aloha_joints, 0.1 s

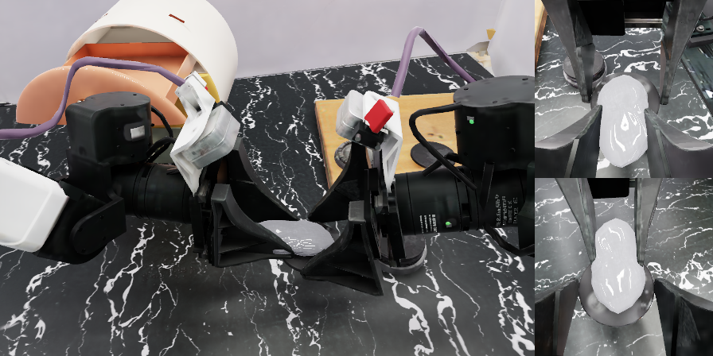R joints 33 68 17 31 -39 -11, 200 -52 109, 27 92 -28, 96 -28 -2, 69. L joints -34 100 37 44 68 17, 209 -20 114, -22 -97 -11, -98 22 1, 36. Camera -49 4 433, 73 -3 -68, -10 -99 -6
[-0.592, 1.738, 0.639, 0.767, 1.189, 0.294, 0.41, 0.569, 1.184, 0.289, 0.539, -0.681, -0.194, 0.78]

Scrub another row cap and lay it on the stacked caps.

[-0.602, 1.747, 0.649, 0.763, 1.189, 0.294, 0.27, 0.570, 1.184, 0.289, 0.537, -0.681, -0.194, 0.62]
